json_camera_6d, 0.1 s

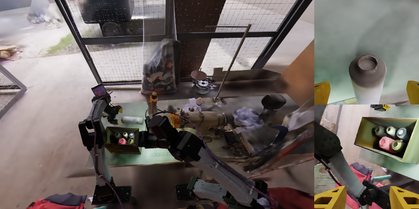R -74 155 555, -70 14 70, 71 20 67, 41. L -289 99 945, 34 49 80, 9 -87 49, 80. Camera 1196, -2 -64 -77
{"right": {"position": [-0.074, 0.155, 0.555], "rotation": [0.046, -0.969, 0.242, 0.710, 0.202, 0.675], "gripper": 0.041}, "left": {"position": [-0.289, 0.099, 0.945], "rotation": [-0.938, 0.091, 0.336, 0.093, -0.865, 0.493], "gripper": 0.080}}

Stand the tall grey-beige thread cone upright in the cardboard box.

{"right": {"position": [-0.074, 0.154, 0.555], "rotation": [0.046, -0.969, 0.241, 0.710, 0.201, 0.675], "gripper": 0.041}, "left": {"position": [-0.287, 0.099, 0.946], "rotation": [-0.937, 0.087, 0.338, 0.097, -0.866, 0.491], "gripper": 0.082}}
